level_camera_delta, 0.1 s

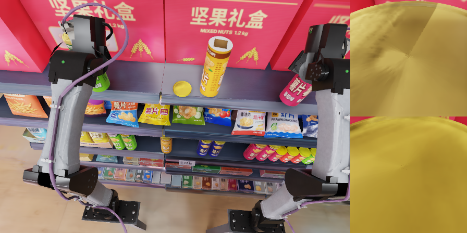R 438 405 441, 60 53 60, 70 1 -71, 68. L -266 401 485, -48 47 74, 84 -1 55, 68. Camera 1173, 2 84 55, 100 -2 0

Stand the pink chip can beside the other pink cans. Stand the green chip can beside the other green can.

R492499457492489503489 L507503458491509497489
